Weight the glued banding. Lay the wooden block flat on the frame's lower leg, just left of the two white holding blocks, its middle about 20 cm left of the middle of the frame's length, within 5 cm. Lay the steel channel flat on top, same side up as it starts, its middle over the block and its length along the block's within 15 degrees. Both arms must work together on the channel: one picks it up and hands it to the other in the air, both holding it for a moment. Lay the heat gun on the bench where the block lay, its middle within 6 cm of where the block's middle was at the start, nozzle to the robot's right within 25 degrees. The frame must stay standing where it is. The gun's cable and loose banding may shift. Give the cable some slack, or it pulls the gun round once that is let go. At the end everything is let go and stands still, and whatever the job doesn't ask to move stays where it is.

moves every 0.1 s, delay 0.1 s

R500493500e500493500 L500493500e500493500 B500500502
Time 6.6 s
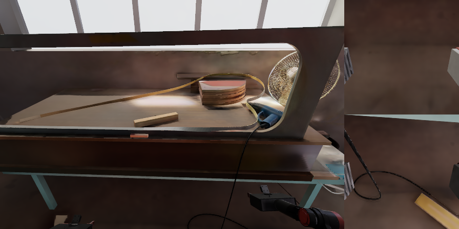C526 R599676382502566575600498500071e602639256 L397695365499570572600503499070e393642240 E500526

R501487500e501486500 L496486499e498486499
R501483500e501483500 L496482499e498482499
R500483500e500482500 L497482500e499482500
R500483500e500482500 L497483500e500482500
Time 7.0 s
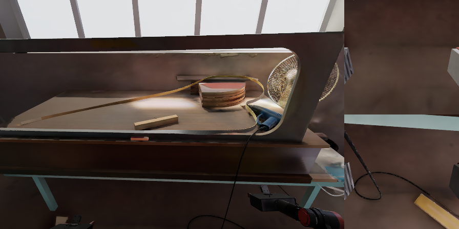C526 R599676382502566575600498500071e602640256 L398695365499570572600503499070e393643240 E500526

R501483499e501483500 L497483499e499483499
R501483499e501483500 L498482499e499483499
R500483500e500482500 L498482500e499482500
R500482500e500482500 L497482500e499482500
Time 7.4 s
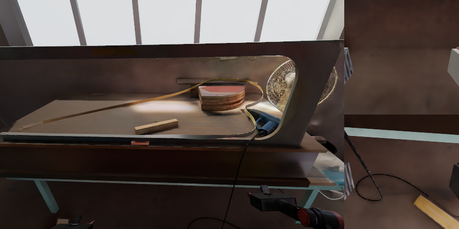C526 R599676382502566575600498500071e602640256 L398695365499570572600503499070e393643240 E500526

R501483500e501483500 L497482499e499483499
R501483500e501483500 L497483499e499483499
R500483500e500482500 L497483499e499482499
R500483500e500482500 L498482499e499482500
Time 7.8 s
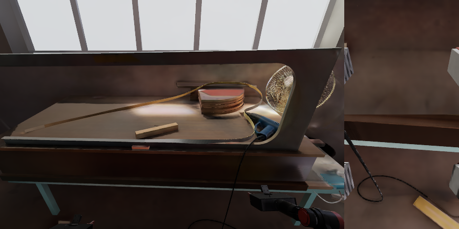C526 R599676382502566575600498500071e602640256 L398695365499570572600503499070e393643240 E500526

R501483500e501482500 L497482500e499482500
R501483499e501483499 L497483500e499483500
R500483499e500483500 L497482500e499483499
R500484500e500482500 L497483499e499482499
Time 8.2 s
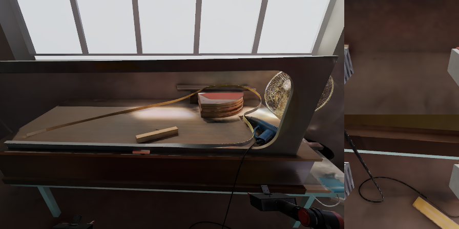C526 R599676382502566575600498500071e602640256 L398695365499570572600503499070e393643240 E500526

R501482500e501482500 L498483499e499482499
R501482500e501483500 L498482499e499483499
R500483500e500483500 L497482499e499483499
R500483500e500482500 L497483499e500482500
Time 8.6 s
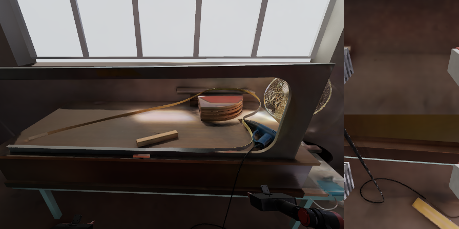C526 R599676382502566575600498500071e602640256 L398695365499570572600503499070e393643240 E500526

R501483500e501482500 L497483500e500482500
R501483500e501482500 L497482500e499482500
R500483500e500483500 L497482499e499482499
R500483499e500483500 L498483499e499483499
